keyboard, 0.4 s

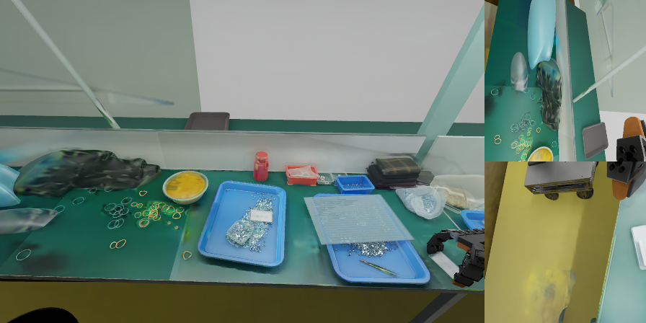R 679 715 383, -20 92 -32, -52 -38 -77, 109, tips -94 -61 159, -148 -174 142, -126 -196 132, -38 -90 41, -19 -109 33. L -651 -9 700, -5 81 58, -60 -49 63, 49, tips -96 74 149, -102 123 152, -77 141 150, -38 91 41, -19 109 34. Base. Camera 1549, 0 59 81, 100 0 0

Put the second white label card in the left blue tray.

R> a5 s31 e5 x1 index -1 0 -1 middle -1 0 -1 L> x1
